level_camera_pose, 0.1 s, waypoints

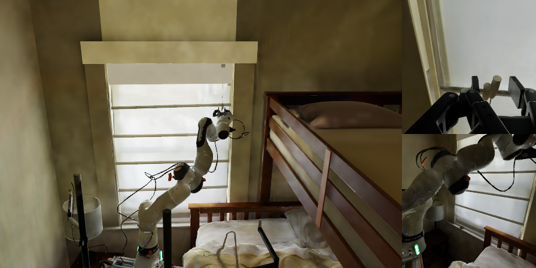R 158 611 2352, 2 -26 96, -100 1 2, 42. Camera 1489, 0 33 95, 100 -1 0
R540653838502474596400501502042

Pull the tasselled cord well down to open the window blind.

R541651837504475597400500504042
